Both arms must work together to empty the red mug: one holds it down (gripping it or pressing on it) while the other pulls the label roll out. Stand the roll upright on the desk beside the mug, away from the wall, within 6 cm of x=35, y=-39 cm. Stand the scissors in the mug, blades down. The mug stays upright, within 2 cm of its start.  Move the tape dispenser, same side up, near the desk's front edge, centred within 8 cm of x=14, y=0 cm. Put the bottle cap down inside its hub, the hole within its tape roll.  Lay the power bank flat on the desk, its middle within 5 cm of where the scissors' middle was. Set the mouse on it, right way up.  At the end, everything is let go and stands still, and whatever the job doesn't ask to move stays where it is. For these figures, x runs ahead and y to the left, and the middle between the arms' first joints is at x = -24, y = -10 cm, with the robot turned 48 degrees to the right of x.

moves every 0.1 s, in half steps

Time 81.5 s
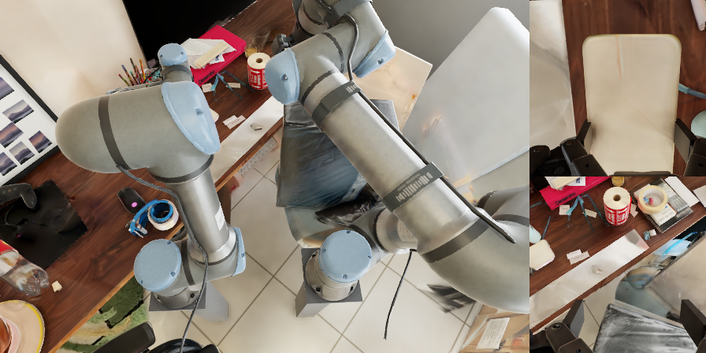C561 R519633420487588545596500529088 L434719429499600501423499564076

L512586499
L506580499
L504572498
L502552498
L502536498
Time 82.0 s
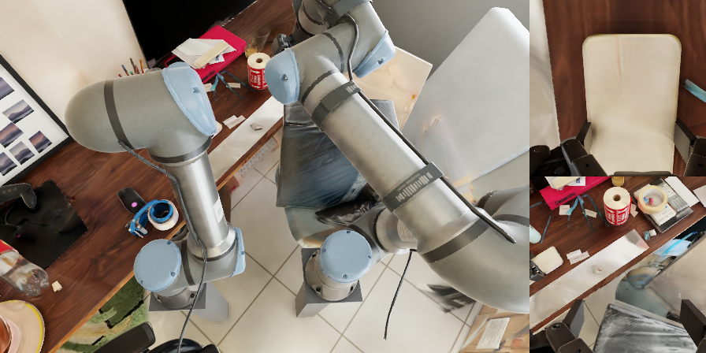C561 R519633420487588545596500529088 L436736430500600500422500563076

L502518498
L502510498
L502504498500500500514
L502504498500500500512
L502504498500500500512
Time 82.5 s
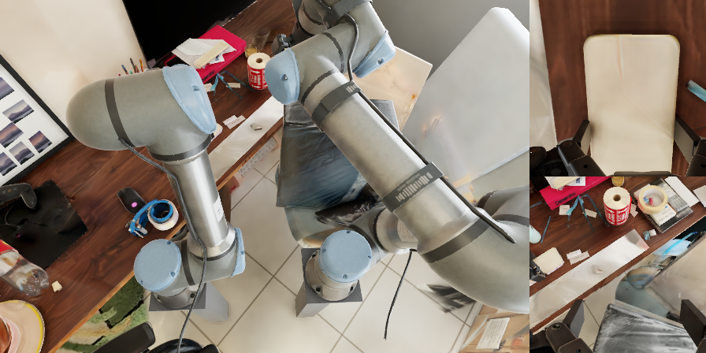C561 R519633420487588545596500529088 L436737430500600500422500563083

L502502498500500500508
hold
hold
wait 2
L495474493500504500500
L489450487500510500500
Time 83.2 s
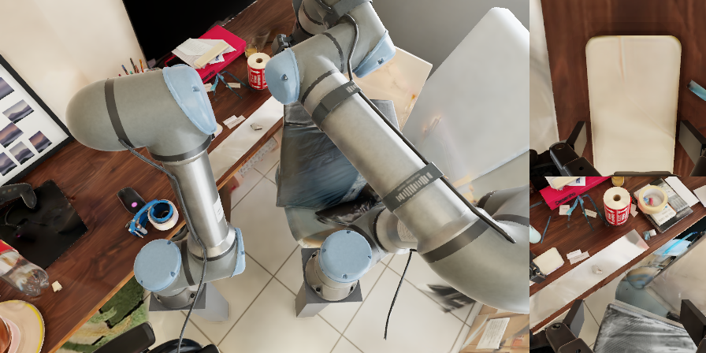C561 R519633420487588545596500529088 L436736429500600500423500564087

L461440448500536500486
L438450417500560500486
L421464391500578500487
L421472391500578500500
L419478389500578500500
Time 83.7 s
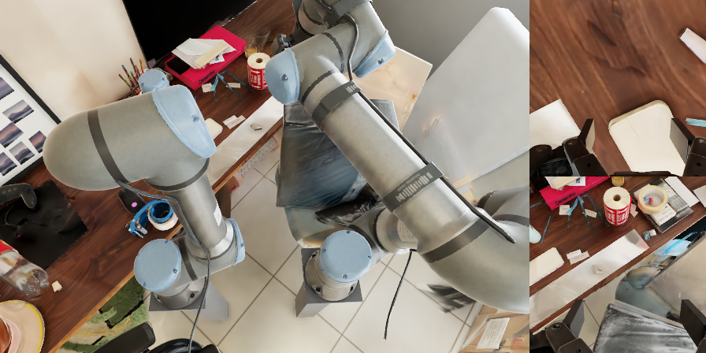C561 R519633419487588545596500529088 L421726409500600500463500593073

L417480391500578500500
L419480391500580502500
L419482389500580502500
L419480389500578500500
L417482389500578500500
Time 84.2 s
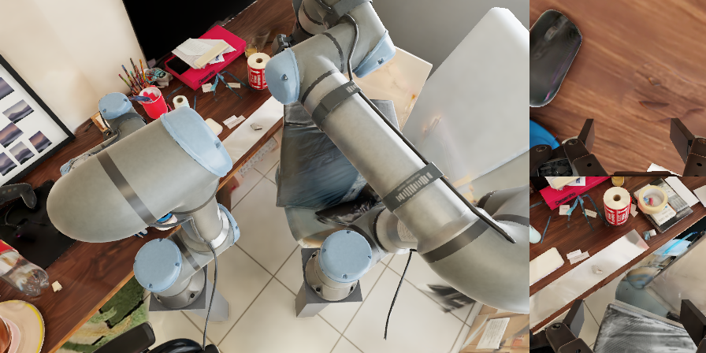C561 R519633419487588545596500529088 L403722383500600500525500597073

L419480391500578500500
L421482389500580500500
L433484407500566500500
L446488424500554500500
L472494461500528500500
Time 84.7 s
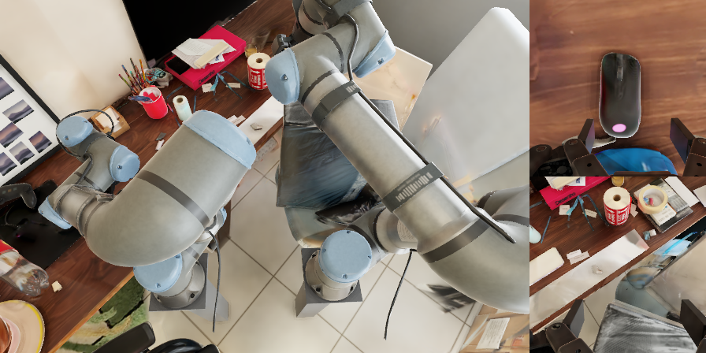C561 R519633419487588545596500529088 L387719362500600500571500571073

L488496485500512500500
hold
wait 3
L494524501
L490550503
L492576503500498498500
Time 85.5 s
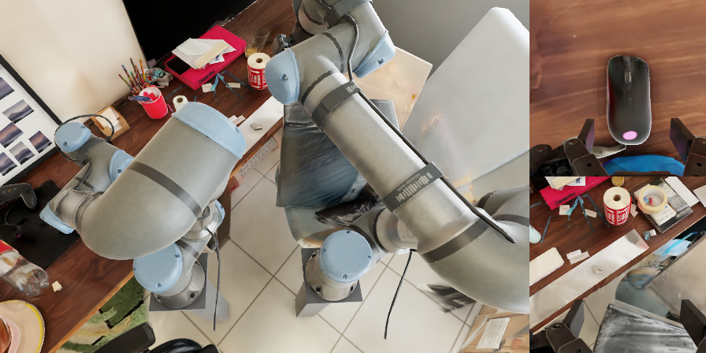C561 R519633419487588545596500529088 L385722362500600500572500569073

L498578502
L500568500
L500552498
L500526498500500500460
L500510498500500500460
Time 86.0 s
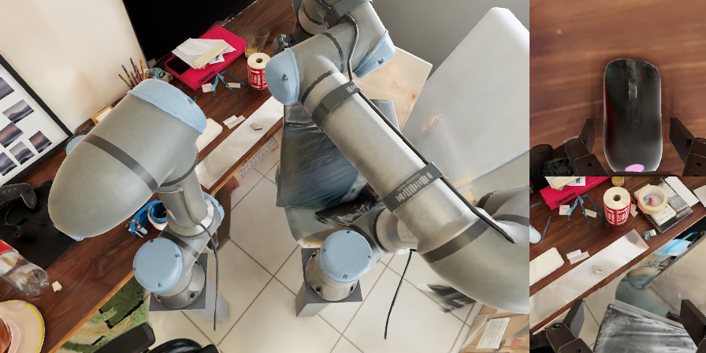C561 R519633419487588545596500529088 L385736362500600500572499570072

L500498500500500500460
L500498500500500500460
L500480500500500500460
L500460500500500502460
L498446500
